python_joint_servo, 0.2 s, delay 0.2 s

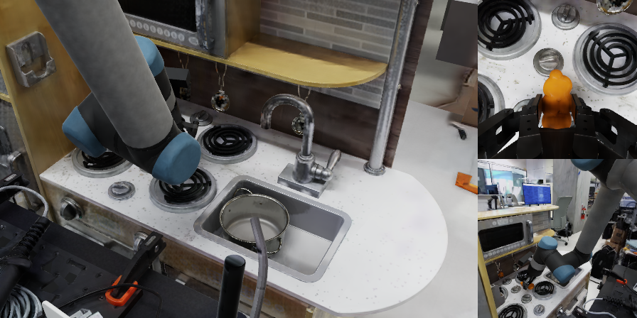R joints -187 -37 108 -184 -79 -26, 670 98 53, 40 15 -90, 35 -94 0, 35. Camera 21 -460 701, 66 40 -63, 52 -85 0
arm.servo_j([-3.269, -0.643, 1.882, -3.209, -1.373, -0.446])
arm.gripper.move(0.035)

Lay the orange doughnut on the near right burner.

arm.servo_j([-3.279, -0.667, 1.894, -3.191, -1.346, -0.495])
arm.gripper.move(0.000)
